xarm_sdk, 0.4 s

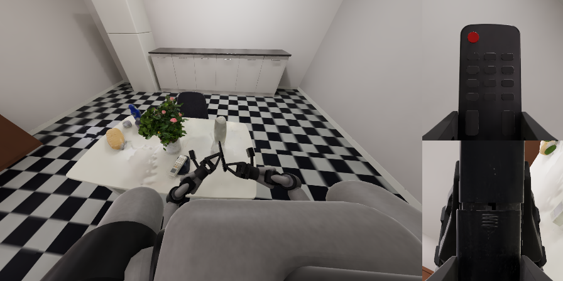R 357 -6 176, 22 97 10, 52 -3 -85, 36. L 400 27 199, 59 -71 37, -51 2 86, 37. Base. Camera 63 59 637, 70 1 -71, 2 -100 0
right.set_servo_cartesian([356.6, -6.1, 175.8, -83.3, -30.6, -16.3])
right.set_gripper_position(339)
left.set_servo_cartesian([400.3, 27.3, 199.0, 66.5, -20.4, 48.5])
left.set_gripper_position(349)
base.move(0.0, 0.0, 0.0)

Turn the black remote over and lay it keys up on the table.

right.set_servo_cartesian([362.3, -5.6, 179.5, -83.1, -30.5, -16.9])
right.set_gripper_position(278)
left.set_servo_cartesian([398.7, 26.0, 198.8, 66.5, -20.1, 48.0])
left.set_gripper_position(0)
base.move(-0.1, 0.1, 0.0)
